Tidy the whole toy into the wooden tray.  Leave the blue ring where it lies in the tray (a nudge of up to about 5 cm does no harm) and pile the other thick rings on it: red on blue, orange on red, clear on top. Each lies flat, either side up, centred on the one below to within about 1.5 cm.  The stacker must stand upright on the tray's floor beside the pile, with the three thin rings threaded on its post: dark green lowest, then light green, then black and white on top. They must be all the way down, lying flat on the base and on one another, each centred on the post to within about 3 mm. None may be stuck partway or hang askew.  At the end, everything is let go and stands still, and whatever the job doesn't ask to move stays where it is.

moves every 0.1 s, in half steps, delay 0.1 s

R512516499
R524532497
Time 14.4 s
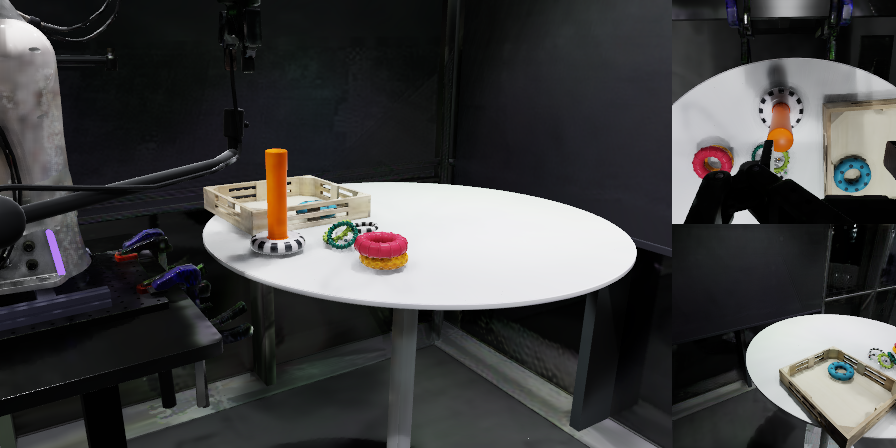C516 R455509527495600500452498588088e354424468

R544560493500500496500
R561584489
R567592485499498494500
R567592483
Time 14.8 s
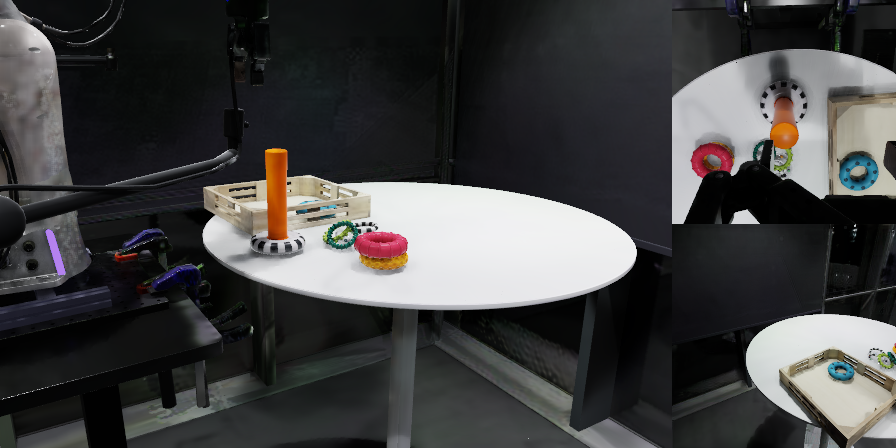C516 R460516527497600500453498588088e359423470

R559578484499498494500
R553566484
R541548488
R533536488
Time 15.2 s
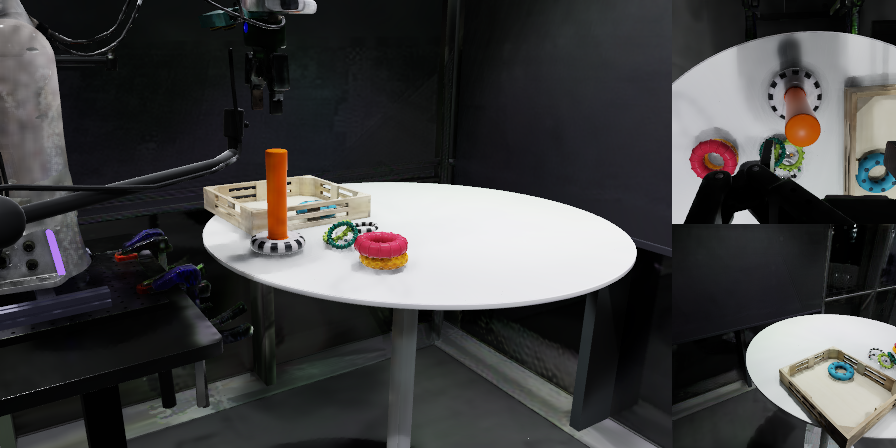C516 R468528526498600501453499588088e367421474

R523522489
R517510490
R513504491
R511500491
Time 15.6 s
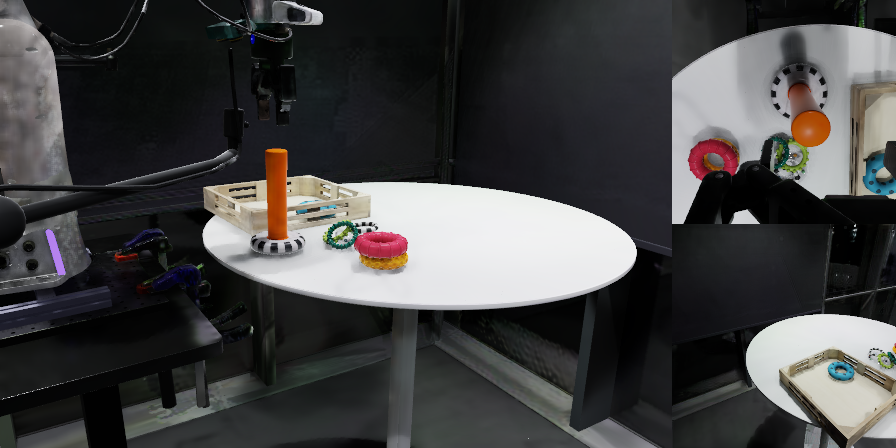C516 R470532526498600501453499588088e371420476

R511498489
R509498489
R507498491
R505500493
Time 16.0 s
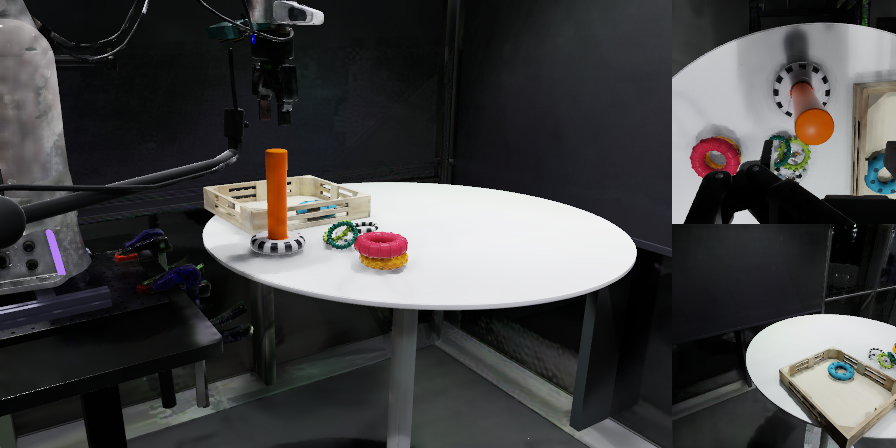C516 R471532525499600500453499588088e371420476

R502500498
hold
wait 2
R500522500
R500544500
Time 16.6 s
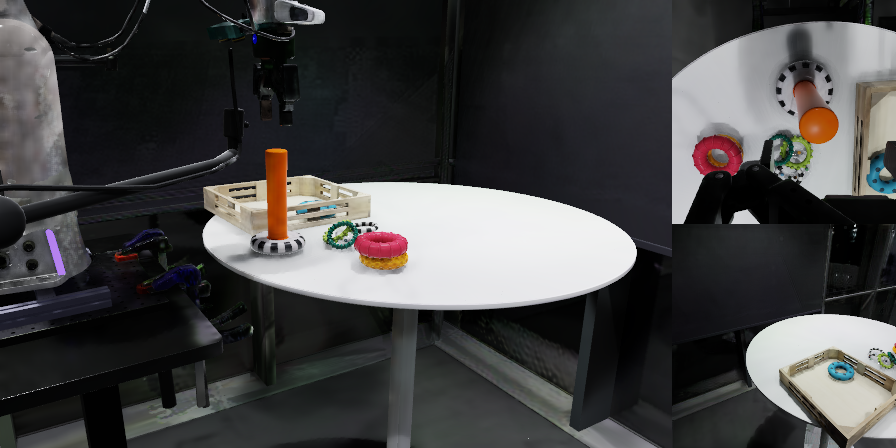C516 R472532525500600500452500588088e371420476

R500564500
R498576498
R498578498
R500576498
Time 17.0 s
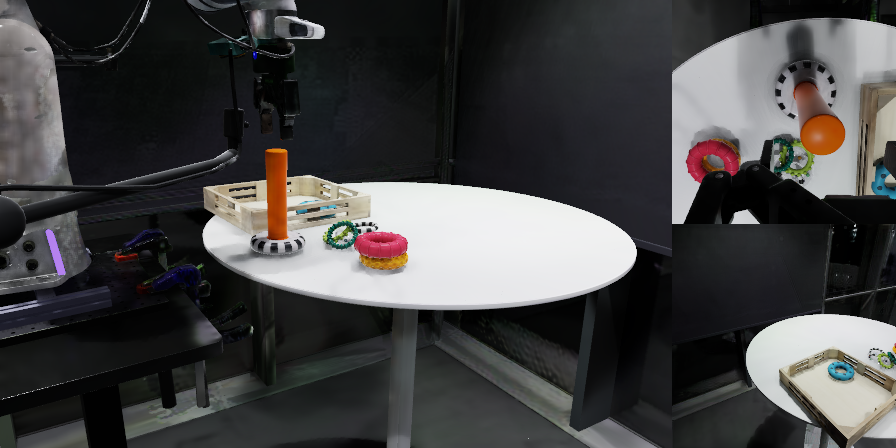C516 R472540525500600500452500588088e375420478

R500564498
R500554498
R500534498
R500518498
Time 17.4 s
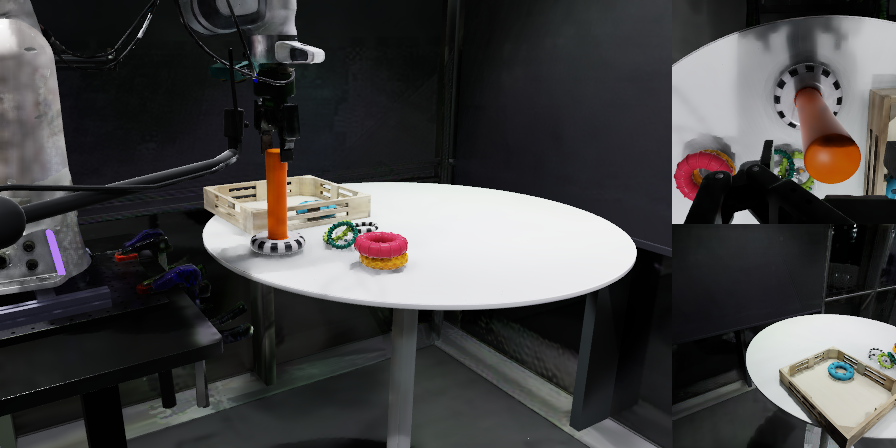C516 R472549525500600500452500588088e380420481

R500506498
R500502498
R500500498500500500460
R500500500500500500460
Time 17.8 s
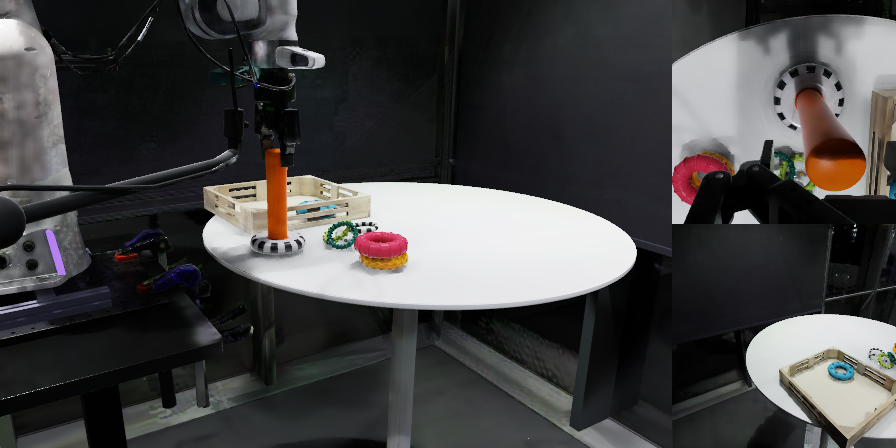C516 R472550525500600500452500588087e381420482

R498500500500500500460
R498500500500500500460
R498500500500500500460
R498500500500500500460
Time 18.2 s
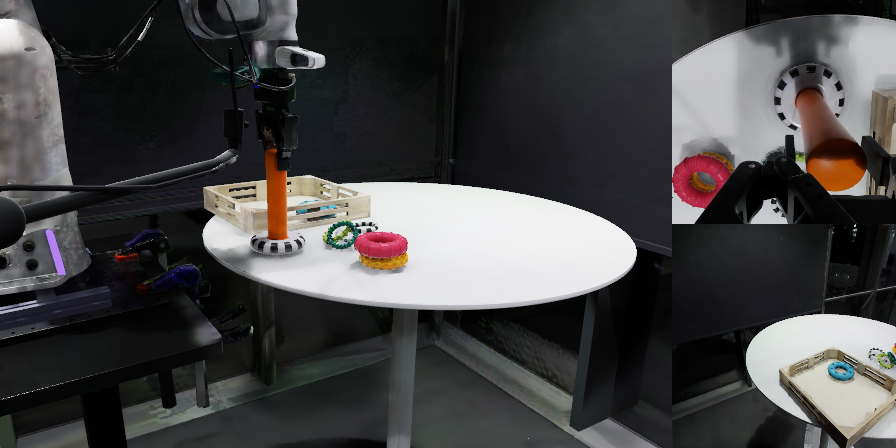C516 R472550525500600500452500588052e382420482

R500500500500500500460
R500500500500500500460
R500500500500500500460
R498478502500500500460
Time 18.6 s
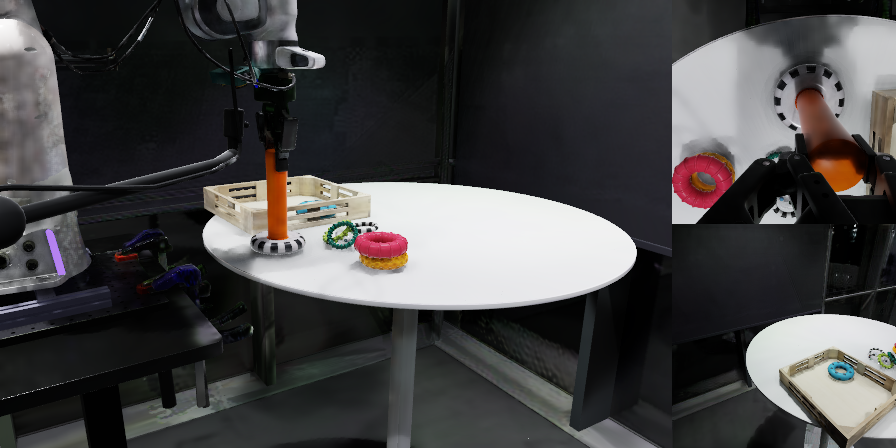C516 R472550525500600500452500588041e381420481

R498458504
R496428515
R493402525
R485380564498494500490
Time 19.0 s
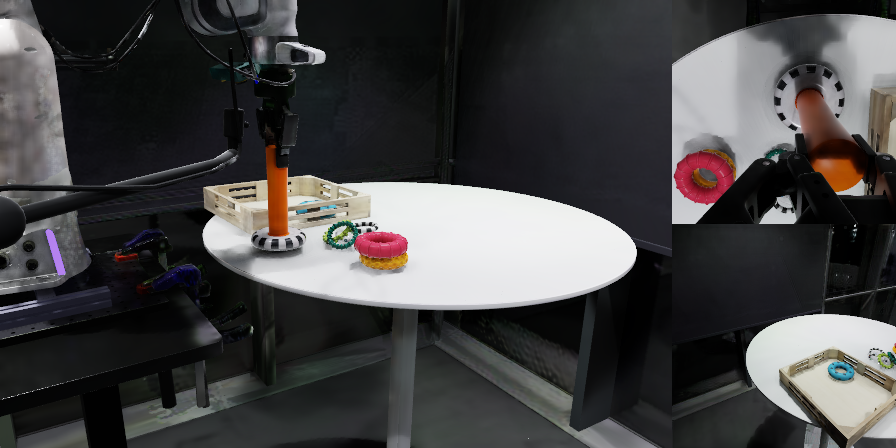C516 R472547525500600500452500588041e380420481

R475370601498492500490
R463384641498490500490
R457402664500490502490
R453438676500490504490
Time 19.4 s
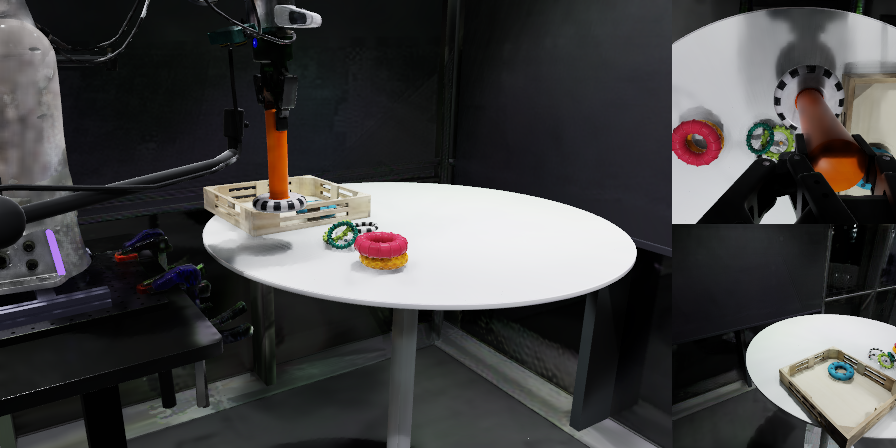C516 R470531537503600500447502585041e374420479

R455464682501492506490
R459500683499492508490
R462524687499494510490
R465544683497494510490
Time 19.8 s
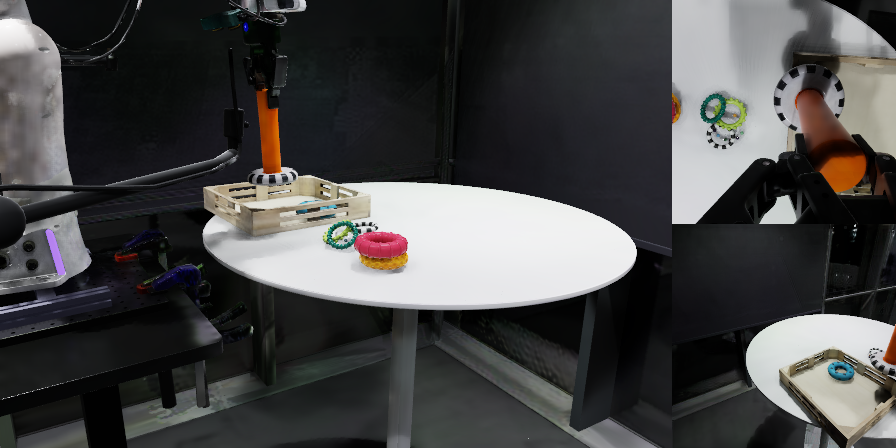C516 R464525561505600501441502581041e377420484

R471556678499494510490
R477562663499496508490
R484564649499496506490
R489564624498496504490
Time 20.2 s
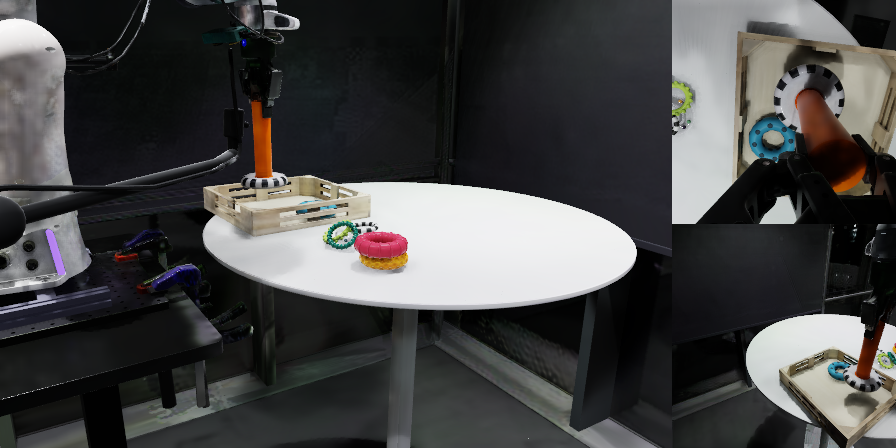C516 R458533584501600500437501577041e388421496

R491562606
R494560579
R494558561
R497550543
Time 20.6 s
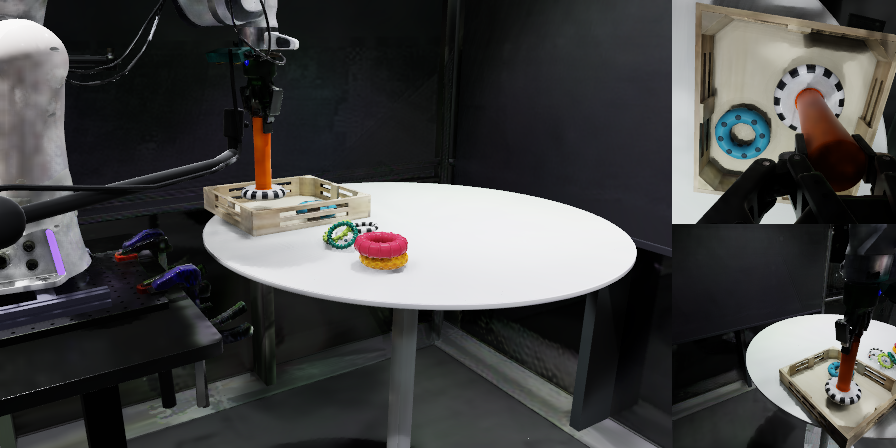C516 R457543596500600500434500575041e397425505

R495542533
R497524526
R494510523
R494500521
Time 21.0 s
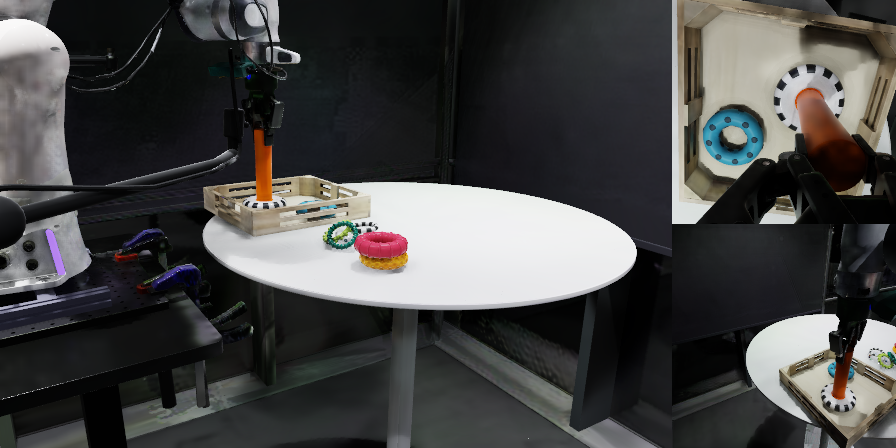C516 R457550598500600500434500575041e401427508

R494496521
R494498519
R494498519
R494500517
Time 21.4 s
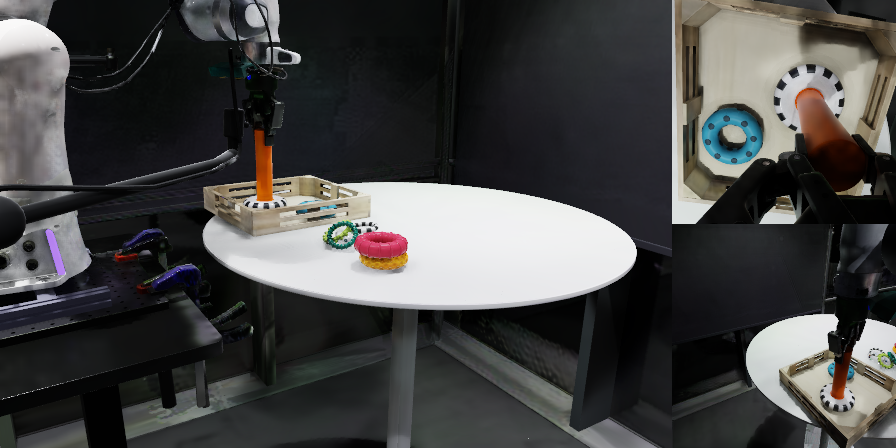C516 R457549599500600500435500576041e401428509

R495500511
R496502504
hold
R500500496
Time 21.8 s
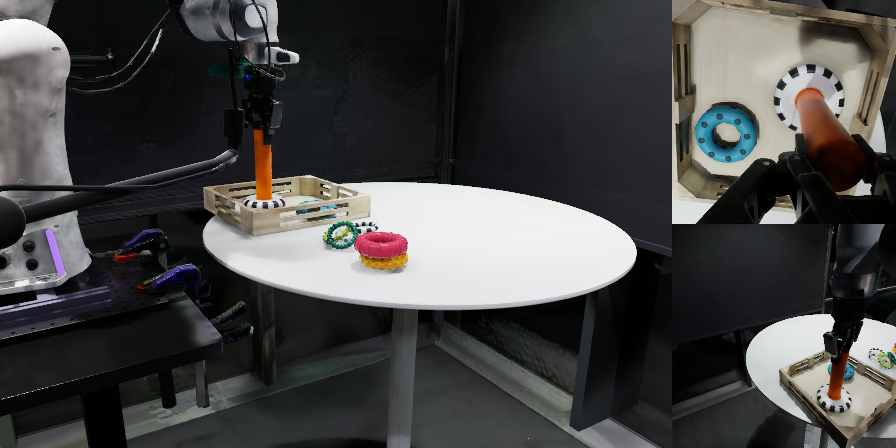C516 R457549601500600500436500577041e401428510

R499498494
R499498494
R500498496
R500498496
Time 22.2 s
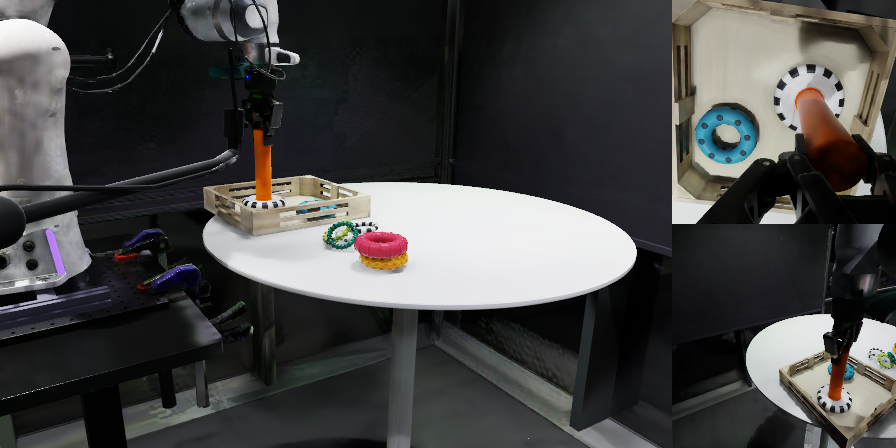C516 R457550601500600500436500577041e402428510

hold
hold
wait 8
R500498498500498500540
R500498498500498500540
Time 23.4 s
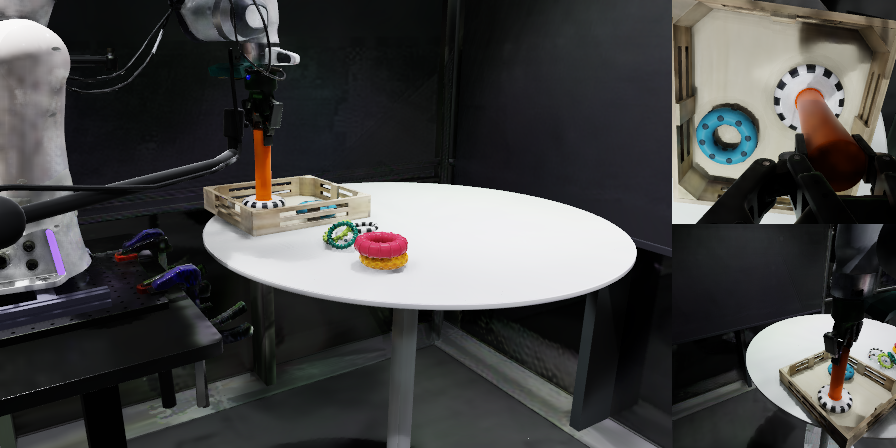C516 R457550601500600499436500577041e402428510

R500498498500498500540
R500498498500498500539
R498500498500498500530
R498502498500498500522
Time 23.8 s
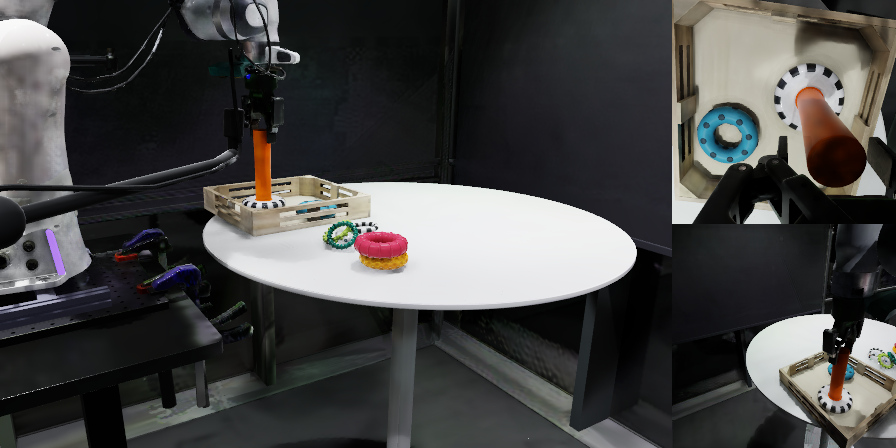C516 R457549601500600500436500577071e401428510

R498502498500498500513
hold
hold
hold
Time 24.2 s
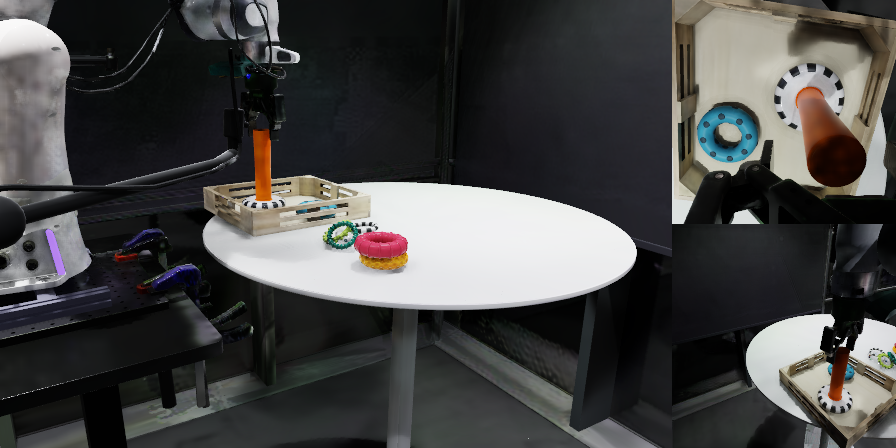C516 R457549601500600500435500576088e401428510

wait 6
R502476500
R502454500
R512420485
R521392470500496502500
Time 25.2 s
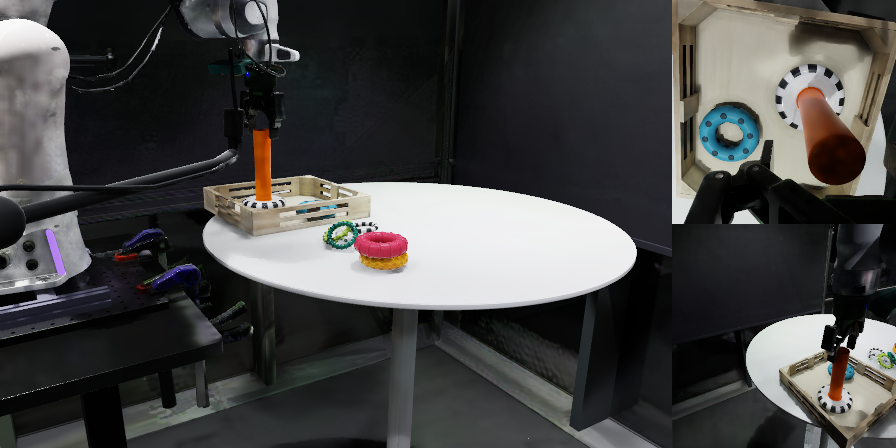C516 R457547600500600499435501576088e400427508

R545394433501492506500
R564406403501488510500
R581448377501484514500
R590484364502484516500
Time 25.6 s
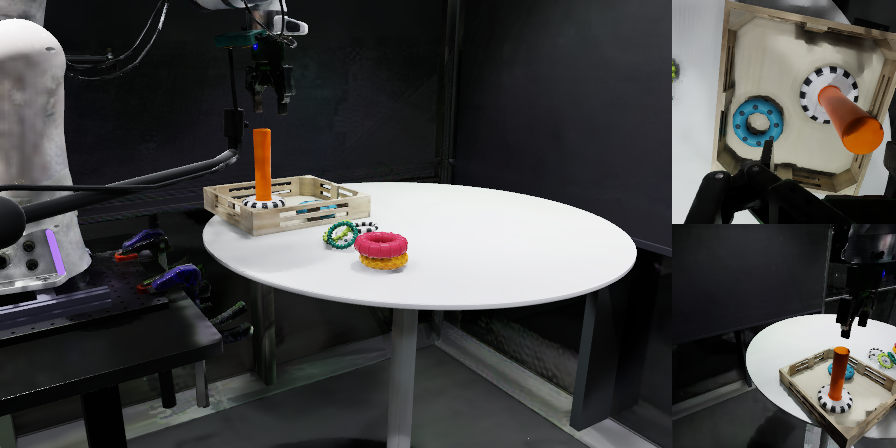C516 R464532590500600498431501573088e396424501

R586532364502482516500
R581566371502482516500
R572590382503482514500
R573604394503484514500
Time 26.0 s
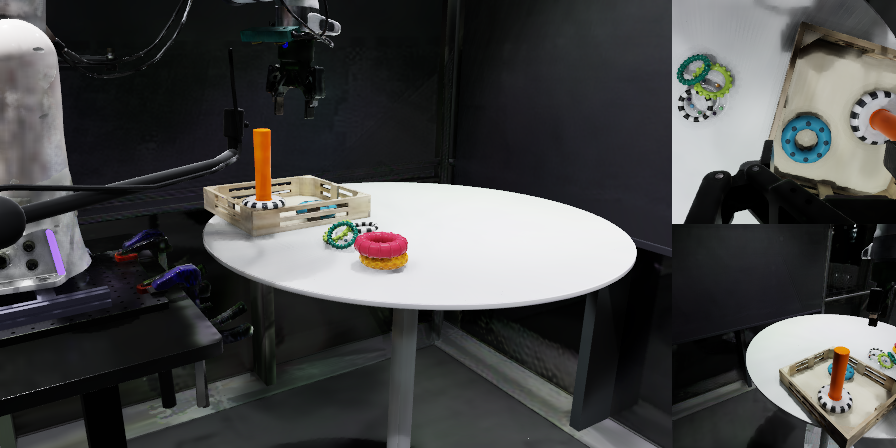C516 R478535567493600496425497566088e398423496

R578612403505484512500
R582618407507484511500
R583614415507486509500
R582610421507486507500
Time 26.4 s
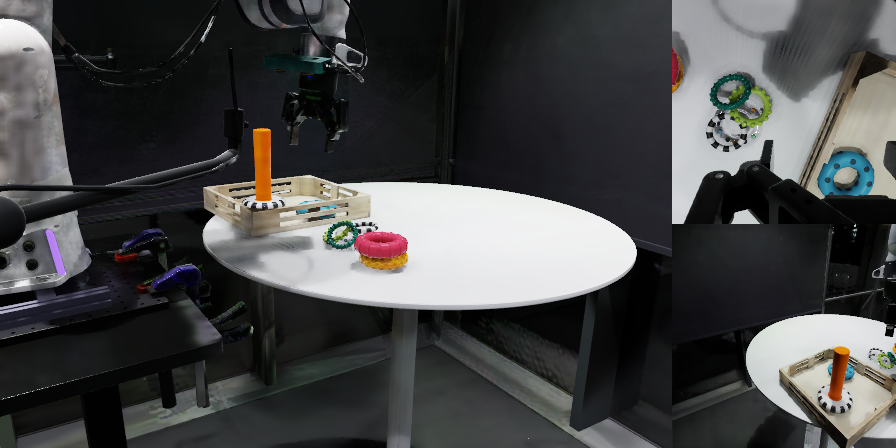C516 R488549548487599495420492559088e406426496

R575598434507488507500
R572586444505490506500
R568572457504492504500
R565564467504494504500
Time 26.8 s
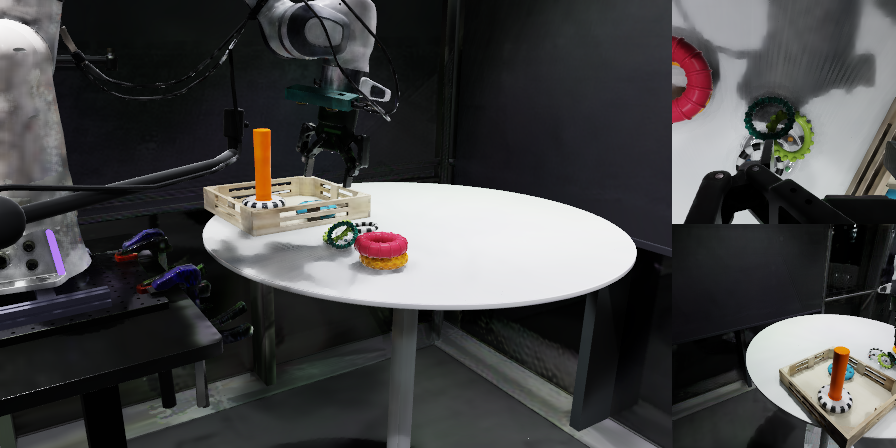C516 R495562534483598495416488554088e416430496

R556552478504494502500
R551544484
R542532496
R533522505
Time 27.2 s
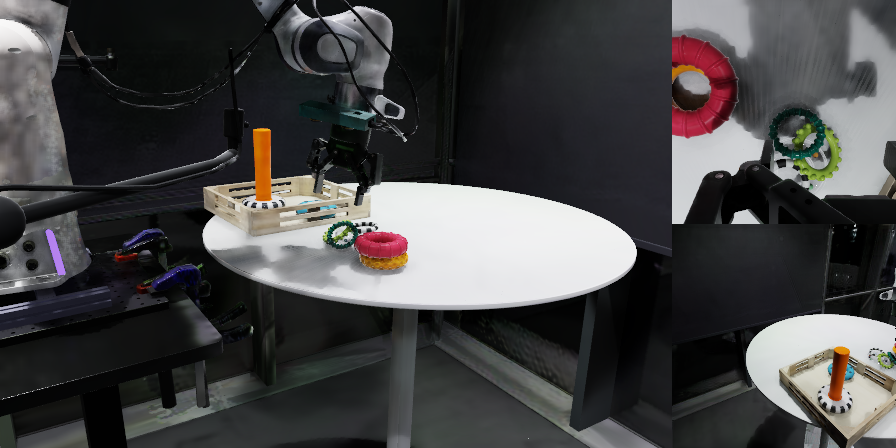C516 R500569528481598495415486551088e421433495

R529516509
R525512511
R525512511
R525512509
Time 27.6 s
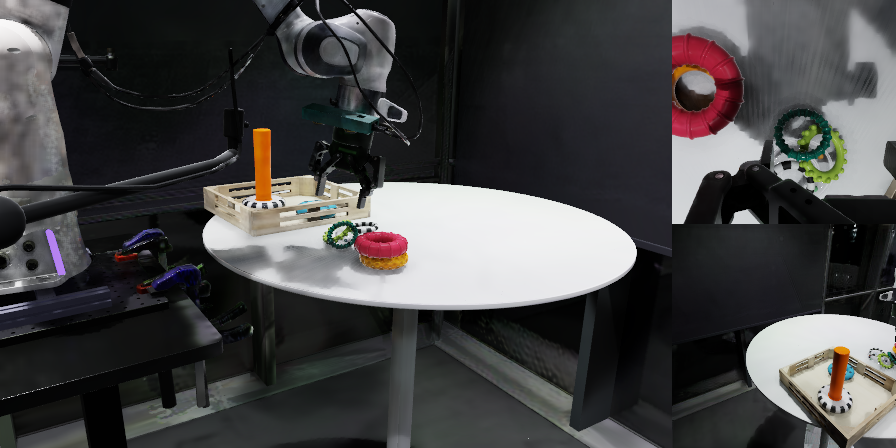C516 R501569528481598496415485550088e423434496

R521512510
R515510508
R507508507
R502502504
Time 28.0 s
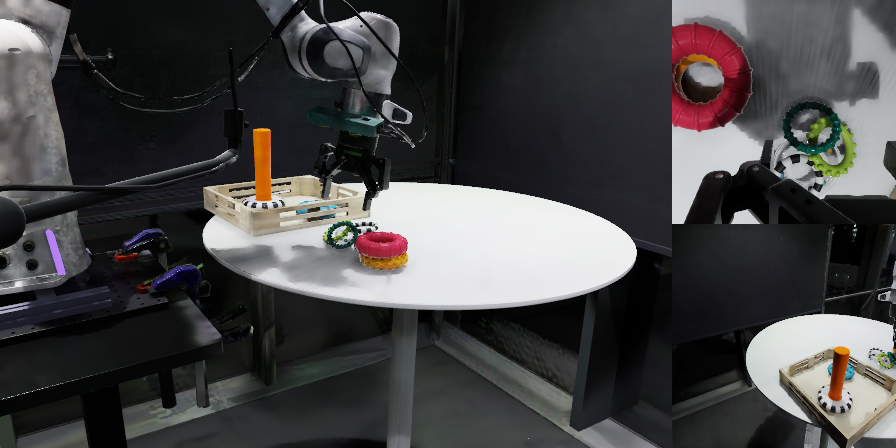C516 R503571529482598496415486551088e424435496

hold
R498496500
R498496498
R496496498
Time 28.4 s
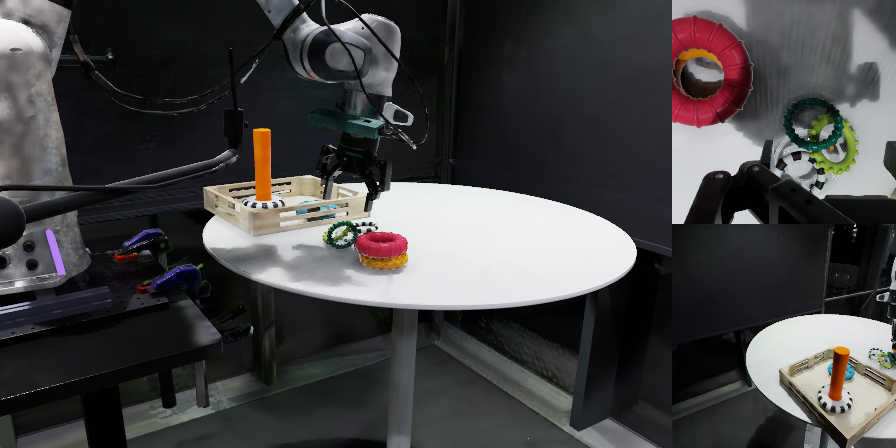C516 R504571529482598497415486551088e425436497

R496496498
R496496498
R496496498
R496496498
R496496498
R496496498
R496496498
R496496498
R496498498
R496498498
R494500497
R494500497
R496500498
hold
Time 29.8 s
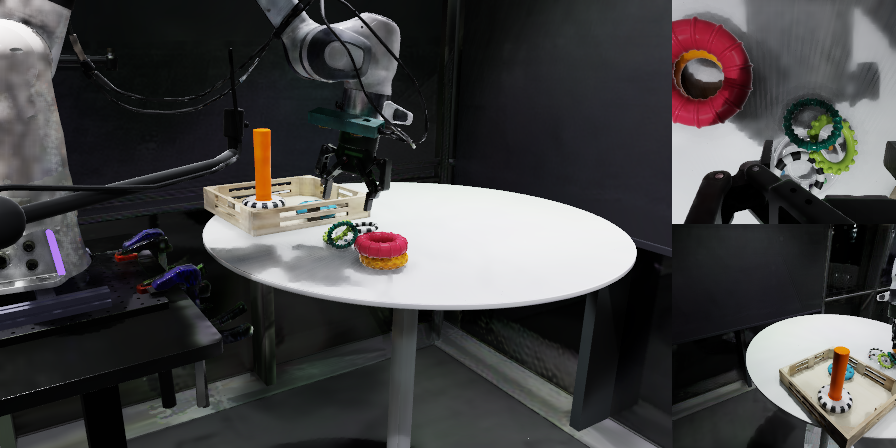C516 R504571529482598496415486551088e425436497

hold
R496518498500500502500
R494534497500498504500
R494552497
R498566498
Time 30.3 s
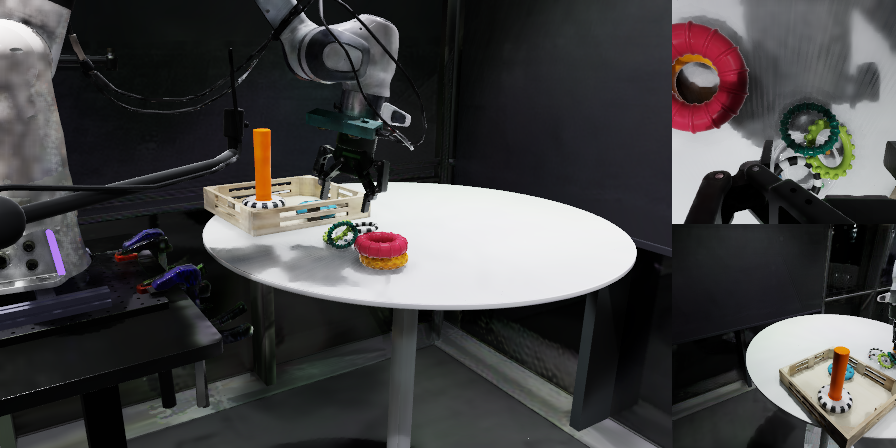C516 R502572529481598496415485550088e425436497

R506574501
R510576503
R514568502
R514558502
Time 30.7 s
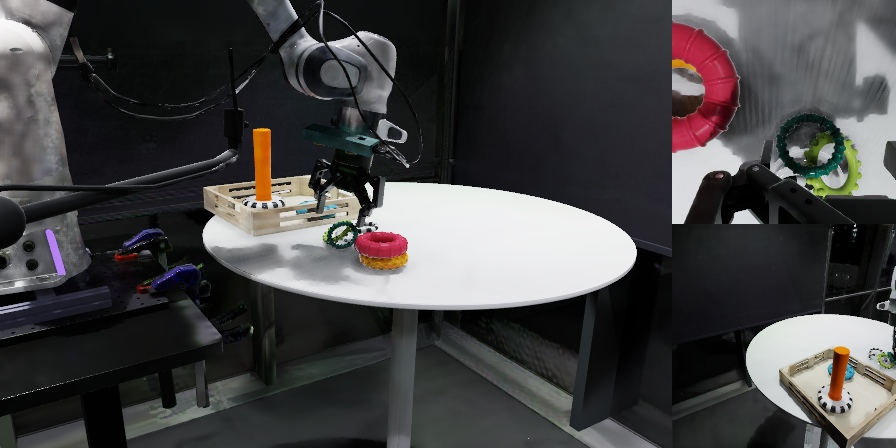C516 R500580528479598496415484550088e428438498

R517542504
R519528504
R519520504
R519516504
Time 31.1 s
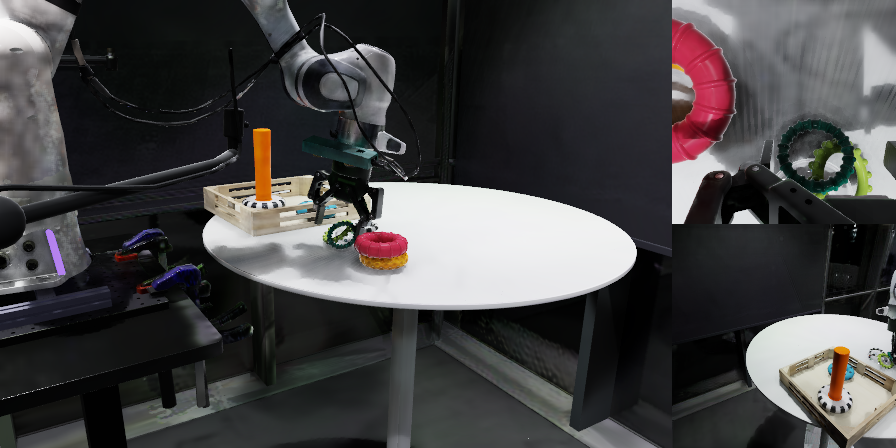C516 R500584528479598496415484550088e430440499

R519516504
R519516504
R517516504
R515512504
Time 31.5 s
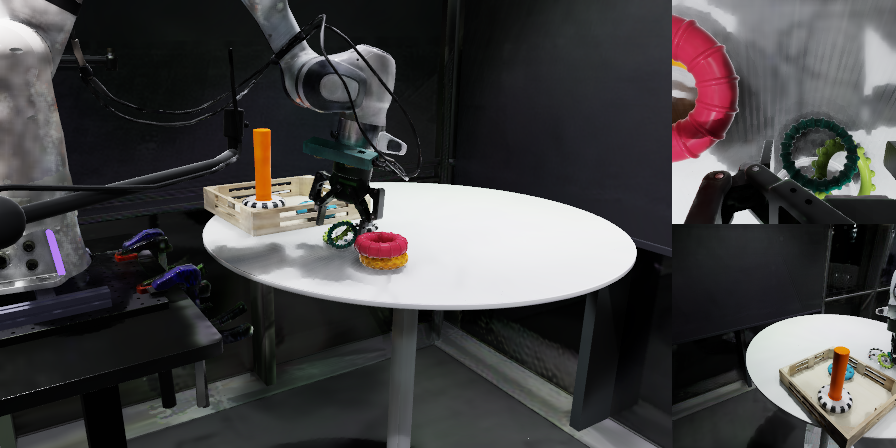C516 R501585528480598496415485550088e430441499

R510508503
R504504504
hold
R498496502
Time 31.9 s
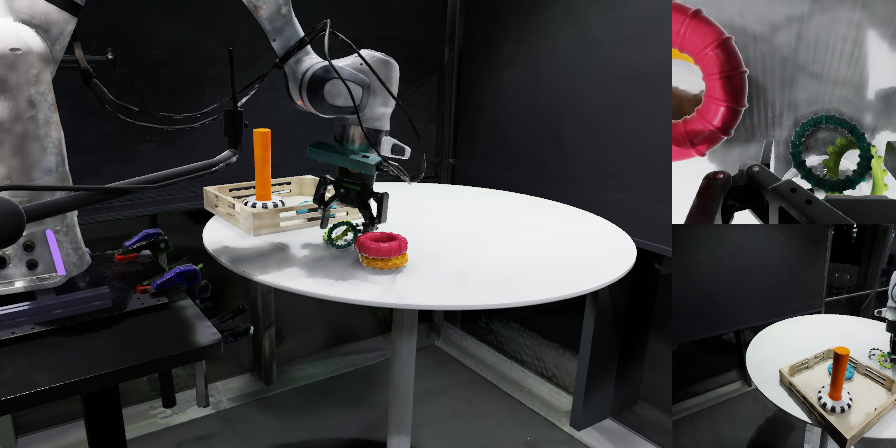C516 R503586528480598496415485550088e432442499

R496496502
R496496502
R496496502
R496496502
R496496500
R496496500
